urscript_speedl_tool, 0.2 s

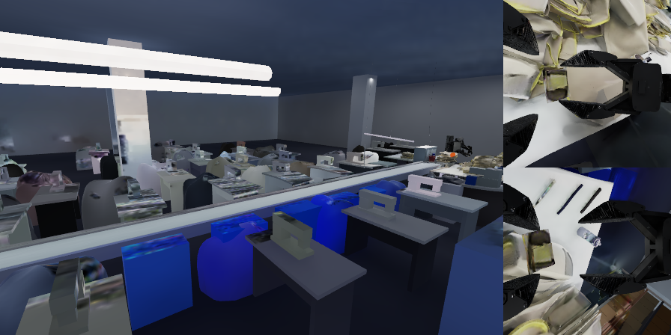R 6149 1138 6842, 90 44 -1, 25 -54 -81, 59. L 6196 1112 6879, -48 64 -60, -29 54 79, 78. Camera 1355, 0 21 98, 100 0 0

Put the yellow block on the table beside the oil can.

speedl(in_tool([0.000, 0.000, 0.000, 0.00, 0.00, 0.00]), a=5) # right
rq_move(203) # right
speedl(in_tool([0.001, -0.005, 0.126, 0.01, 0.03, -0.02]), a=5) # left
rq_move(39) # left
